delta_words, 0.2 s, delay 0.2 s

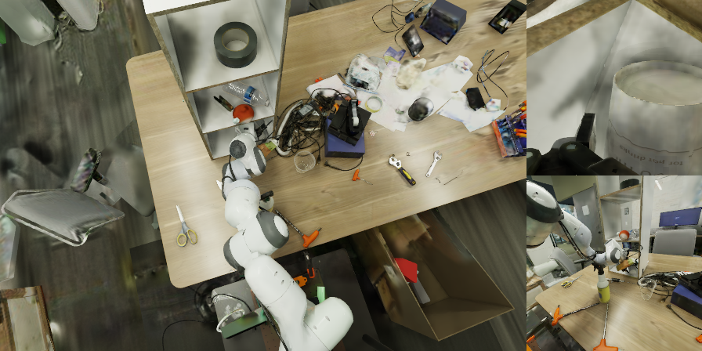R -9 1382 599, 21 82 54, -68 52 -52, 80. Camera 1427, 2 96 27, 100 -2 0

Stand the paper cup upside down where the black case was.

R away 1 tipaway 1 close 10
